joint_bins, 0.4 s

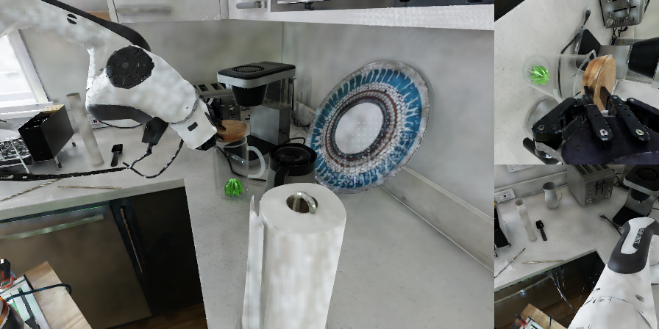R joints 18 -19 -29 -140 54 161 13, 583 -93 235, 73 26 -63, 60 18 78, 24. Camera 145 -569 514, 65 56 -51, 64 -76 -2

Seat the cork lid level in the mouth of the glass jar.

151 124 108 126 167 137 86 9
